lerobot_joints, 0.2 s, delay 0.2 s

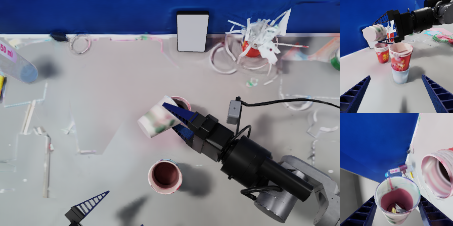R joints -22 -49 54 -108 -45 -6 7, 374 16 170, 60 78 -20, -31 0 -95, 69. L joints 34 66 -47 -126 40 -32 120, 160 114 157, 71 -68 -20, -69 -72 0, 102. Camera 299 5 857, 11 1 -99, 0 -100 -1
{"right_j1.pos": -21.7, "right_j2.pos": -49.3, "right_j3.pos": 53.9, "right_j4.pos": -107.9, "right_j5.pos": -45.5, "right_j6.pos": -5.9, "right_j7.pos": 7.2, "right_grip.pos": 67, "left_j1.pos": 33.7, "left_j2.pos": 65.8, "left_j3.pos": -46.9, "left_j4.pos": -126.1, "left_j5.pos": 39.7, "left_j6.pos": -32.2, "left_j7.pos": 119.6, "left_grip.pos": 99}

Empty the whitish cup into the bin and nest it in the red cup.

{"right_j1.pos": -29.5, "right_j2.pos": -52.8, "right_j3.pos": 64.4, "right_j4.pos": -101.7, "right_j5.pos": -56.5, "right_j6.pos": -17.1, "right_j7.pos": 29.5, "right_grip.pos": 65, "left_j1.pos": 33.7, "left_j2.pos": 65.8, "left_j3.pos": -46.9, "left_j4.pos": -126.1, "left_j5.pos": 39.7, "left_j6.pos": -32.2, "left_j7.pos": 119.6, "left_grip.pos": 100}
